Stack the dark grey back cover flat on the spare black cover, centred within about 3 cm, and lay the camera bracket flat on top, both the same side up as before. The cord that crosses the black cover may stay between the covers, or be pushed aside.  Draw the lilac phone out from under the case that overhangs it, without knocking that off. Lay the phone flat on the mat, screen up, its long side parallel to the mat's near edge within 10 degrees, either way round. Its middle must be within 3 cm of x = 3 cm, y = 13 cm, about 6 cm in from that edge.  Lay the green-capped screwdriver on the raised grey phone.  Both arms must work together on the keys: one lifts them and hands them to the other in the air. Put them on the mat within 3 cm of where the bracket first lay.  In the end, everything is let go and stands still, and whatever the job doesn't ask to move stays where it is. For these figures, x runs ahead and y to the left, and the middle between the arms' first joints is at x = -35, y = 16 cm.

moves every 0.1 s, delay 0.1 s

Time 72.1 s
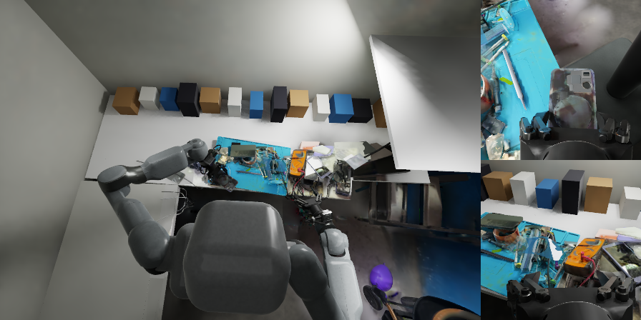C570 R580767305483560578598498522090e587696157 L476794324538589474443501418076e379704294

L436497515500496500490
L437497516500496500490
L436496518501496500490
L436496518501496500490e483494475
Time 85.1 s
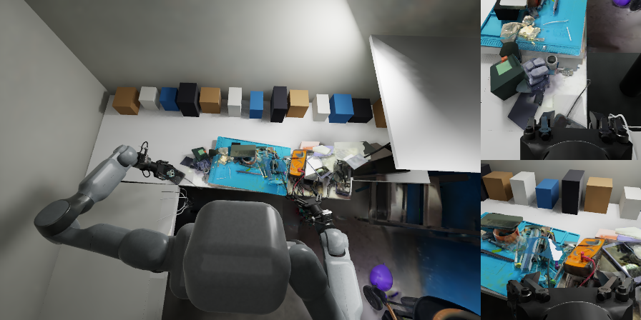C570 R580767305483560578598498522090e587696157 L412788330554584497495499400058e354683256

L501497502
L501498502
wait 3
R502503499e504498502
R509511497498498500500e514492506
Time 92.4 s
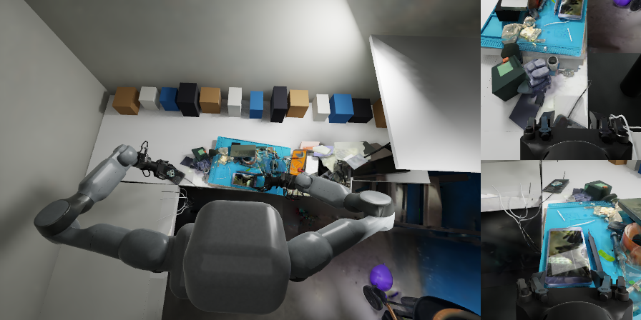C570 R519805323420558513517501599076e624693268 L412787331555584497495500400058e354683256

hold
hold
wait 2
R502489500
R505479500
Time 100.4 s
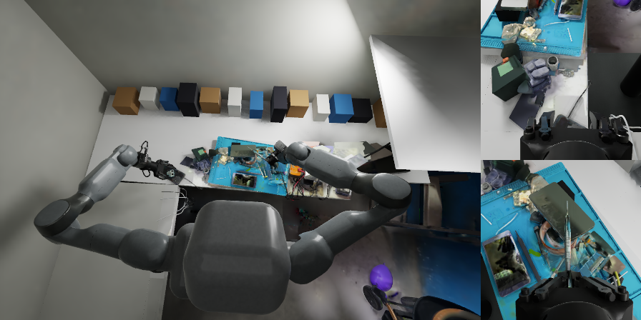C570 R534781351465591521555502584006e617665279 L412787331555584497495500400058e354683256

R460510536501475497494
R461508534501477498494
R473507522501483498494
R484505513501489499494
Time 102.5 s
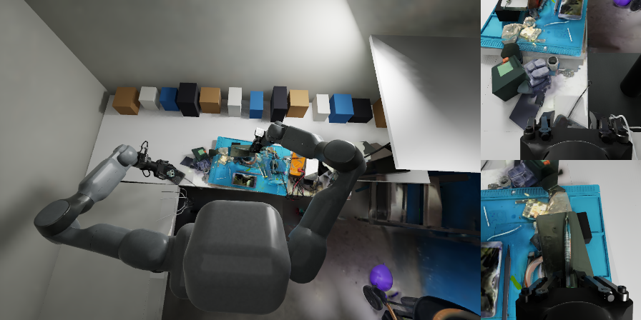C570 R515792367461592507518500598021e590664306 L412787331555584497495500400058e354683256

hold
hold
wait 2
R501489499
R501479499
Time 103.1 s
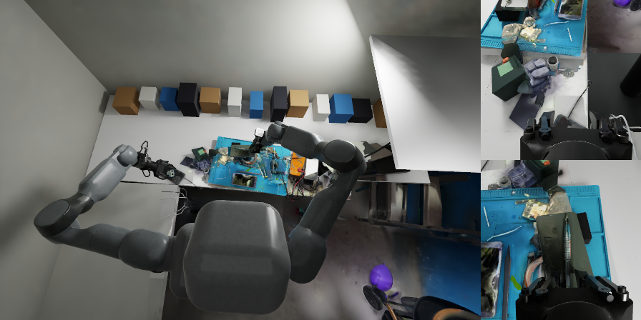C570 R515791367461592507518500598024e591664305 L412787331555584497495500400058e354683256

R507477496501502501519
R514480492501504501519
R528489482502511504514
R538493478505518507500
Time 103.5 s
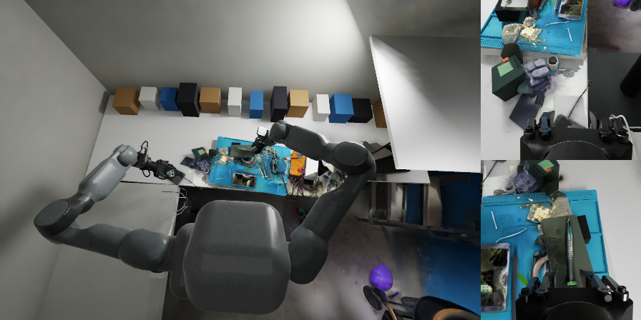C570 R518783365460591510522499598041e597660299 L412787331555584497495500400058e354683256

R553497465504522509500
R559496460504523510500
R560495460505524511500
R559495460505524511500
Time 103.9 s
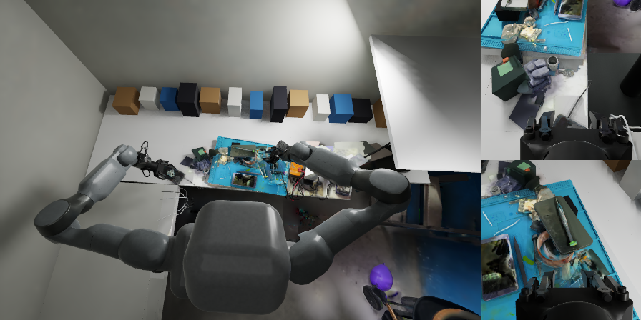C570 R537781353456585529549495587043e619663274 L412787331555584497495500400058e354683256

R559495460505525511500
R559495463506526511500
R560497465506526511500
R561498467506526511500
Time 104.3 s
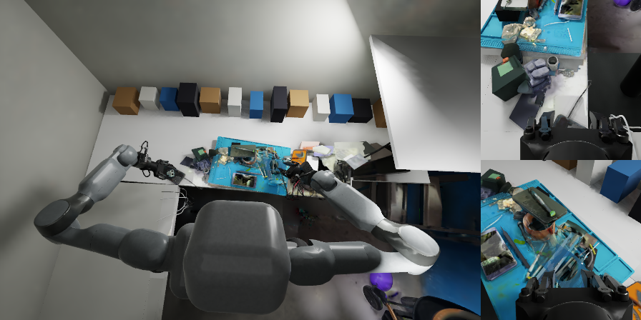C570 R560779338459576550574496567043e632678231 L412787331555584497495500400058e354683256

R564501469503524507500
R566504469500521503500
R566505472499519501500
R567508473498518500500
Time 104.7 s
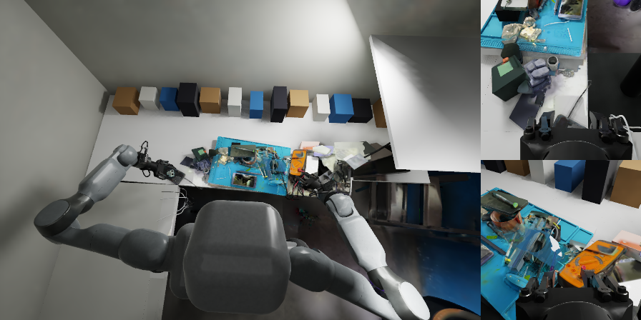C570 R584779327470571564590500543043e623692195 L412787331555584497495500400058e354683256

R569510474498518500500e483492468
R569510475498518500500e486490475
R565511476497520499500
R560510478497522499500
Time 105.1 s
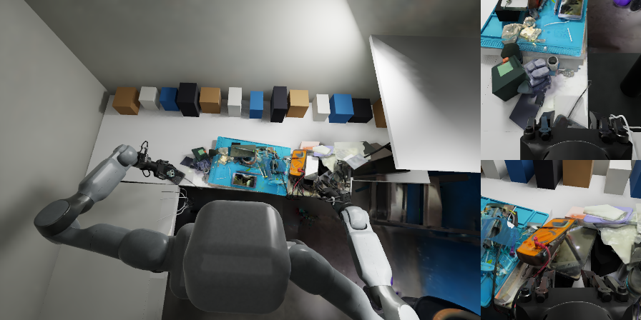C570 R610782318486573567598500520043e616691182 L412787331555584497495500400058e354683256

R557514482496517500500
R559518486494512500500e509490510
R557522493493507499500e520484524
R550525498492503499500
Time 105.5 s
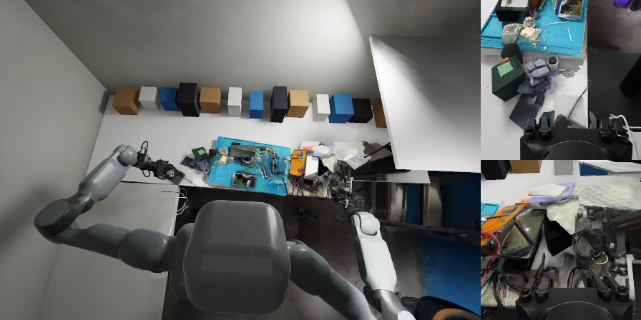C570 R633788311501577564600501498043e615690181 L412787331555584497495500400058e354683256

R534521501494502500500
R522516501495501500500
R508508501e508493513
R503503501e505494507
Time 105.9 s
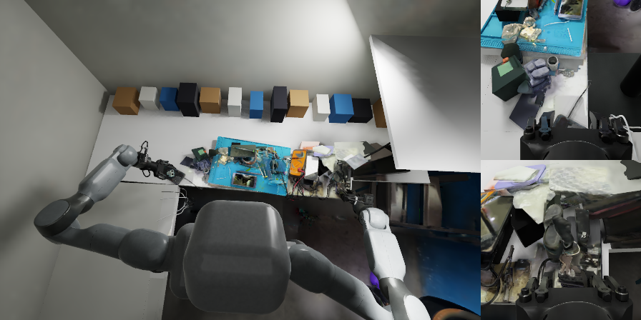C570 R645795311502582558600501495043e621688189 L412787331555584497495500400058e354683256

hold
hold
hold
R502507504
R502513508500500499500
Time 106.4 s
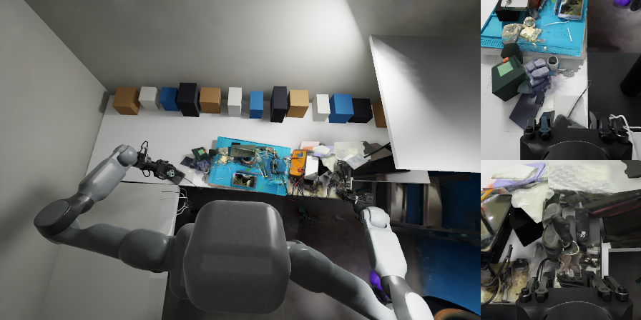C570 R645796311502582557600500495043e622687191 L412787331555584497495500400058e354683256

R501517510
R499517511
R500515510
R499513509
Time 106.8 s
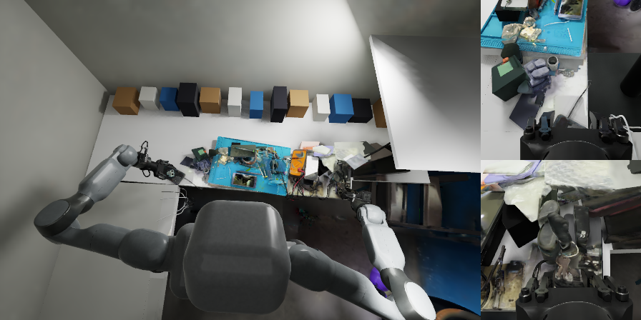C570 R646802315503582557600500495043e625687197 L412787331555584497495500400058e354683256

R500507506
R499503502
R499502498500500500460
R499502497500500500460
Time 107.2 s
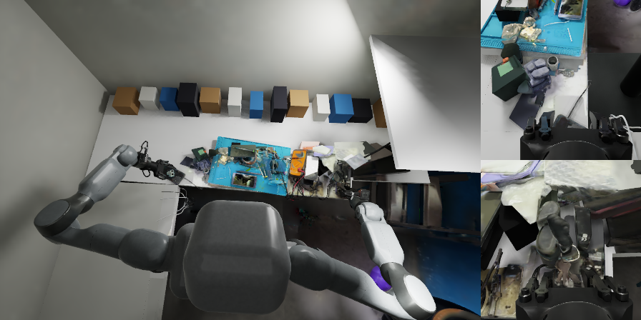C570 R646804317503582558600499495039e627687201 L412787331555584497495500400058e354683256

R499503497500500500466e501497502
R499503498499500500466e501497502
R499503497499499500466
R499502497
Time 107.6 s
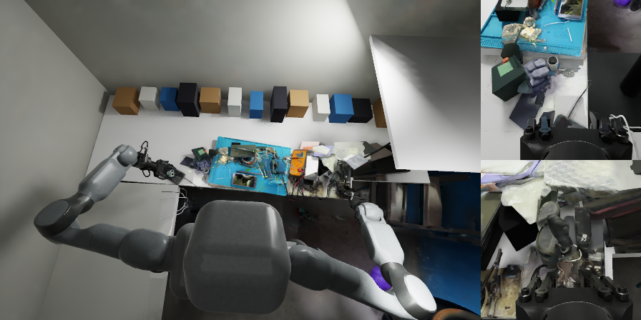C570 R646804317503581558600499495035e627687201 L412787331555584497495500400058e354683256

R499502497
R499502497
R499502497
R499502497
R499502498
R499502498
R499502497
R499498492
R499495486
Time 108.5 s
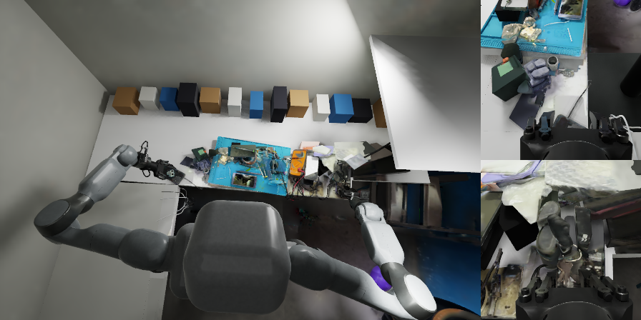C570 R646804317503581558600499496035e626687200 L412787331555584497495500400058e354683256

R500488483
R500482484 L499500500
R494470489 L499499500
R489461492
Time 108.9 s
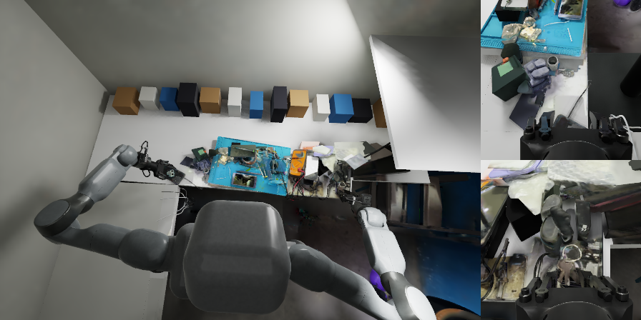C570 R645800310503582556600499496035e623686193 L412787331555584497495500400058e354683256

R473464502502494500490
R461473508502488500490e500481497
R447480511501485500490e505479506
R438482513500483500490
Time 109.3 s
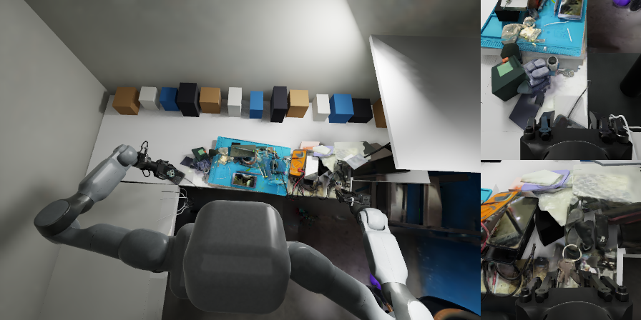C570 R633788310497582557600500506035e620682187 L412787331555584497495499400058e354683256

R432483515500483501490
R432483517501485500490
R431486517501485500490
R430488516501485501490e513490527
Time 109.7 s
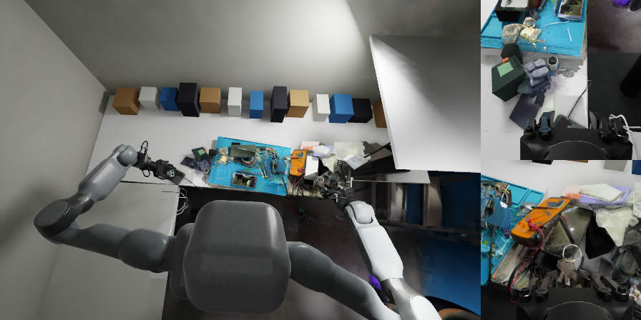C570 R608783314485583554596501526035e623678191 L412787331555584497495500400058e354683256

R431491515501480500490e515489535
R430495512501475500490
R430497513501475500490
R430498514501476501490
